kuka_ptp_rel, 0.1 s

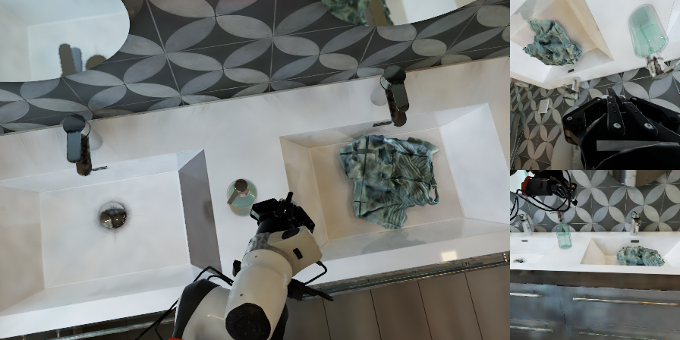R joints -27 -38 39 -160 27 173 3, 505 29 353, 71 -15 -69, 21 98 0, 0. Camera 294 74 1375, 25 3 -97, 12 -99 0

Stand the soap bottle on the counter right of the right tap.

PTP_REL {A1 -0.46, A2 -2.25, A3 2.77, A4 0.42, A5 -0.15, A6 -2.22, A7 3.75}
